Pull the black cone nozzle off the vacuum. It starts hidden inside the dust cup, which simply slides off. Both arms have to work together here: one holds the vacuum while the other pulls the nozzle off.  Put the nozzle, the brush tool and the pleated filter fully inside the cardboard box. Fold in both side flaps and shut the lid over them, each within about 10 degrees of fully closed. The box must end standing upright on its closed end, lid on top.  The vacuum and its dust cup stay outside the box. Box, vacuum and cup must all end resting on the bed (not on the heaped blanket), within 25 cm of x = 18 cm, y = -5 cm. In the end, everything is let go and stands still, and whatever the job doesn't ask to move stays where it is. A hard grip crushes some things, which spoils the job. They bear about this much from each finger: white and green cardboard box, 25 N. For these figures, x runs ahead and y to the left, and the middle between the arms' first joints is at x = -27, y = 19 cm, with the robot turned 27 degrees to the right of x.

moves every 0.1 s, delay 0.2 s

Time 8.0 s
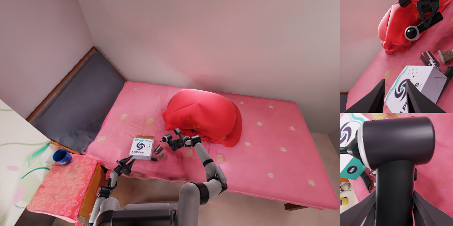C552 R507775384430569518567555549041e568716301 L448751353565511575553564444025e409742230

R489489479491503512490 L524491509483503494500
R495496486495502507490 L514495505489501500500e391386586
R494496486495502507490 L517498504485502502500e418386591
R491491481492503510490 L519499507479502501500e453412578
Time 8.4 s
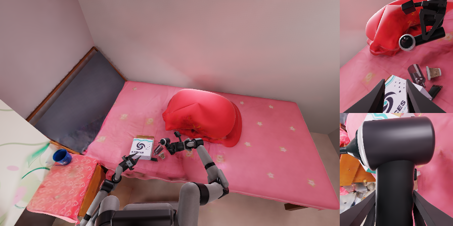C552 R504771376421561512560569540041e570718297 L457746357569517570557547433025e394731242

R488488478490503512490 L516494512479501502500e484453552
R490492479491502511490 L516484516486501500500
R494496486495501507490 L514488510491501497500
R496496489496502505490 L513492505492501496500
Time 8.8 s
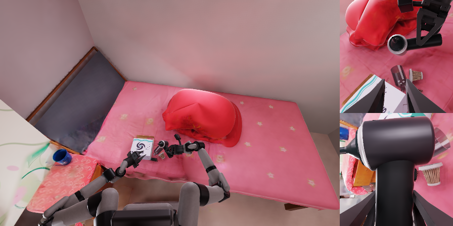C552 R499767369414549509550582529041e571721294 L466745360571534562556525421025e379709263

R495494490495502506490 L511496504490501498500e504498515
R495494491496501506490 L512494505492501498500e503495517
R497496493497501504490 L508492507495501499500
R498496494497501503490 L507494505495500498500
